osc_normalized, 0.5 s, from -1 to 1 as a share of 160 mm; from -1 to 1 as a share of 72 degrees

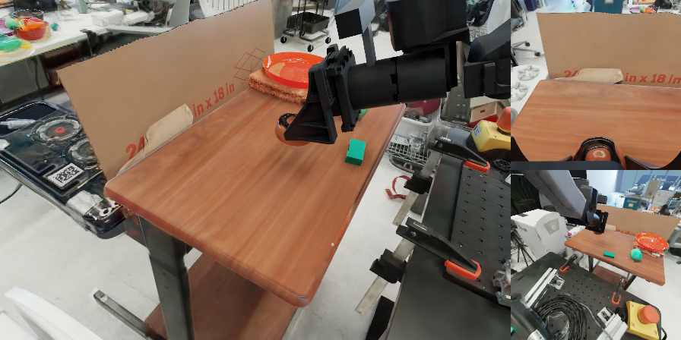R 546 121 94, 89 16 -43, 17 -98 -1, 56. Camera 382 508 351, 39 -66 -64, -82 -56 7

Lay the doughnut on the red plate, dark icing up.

[0.382, -0.764, 0.043, -0.001, -0.005, -0.142, 0.58]
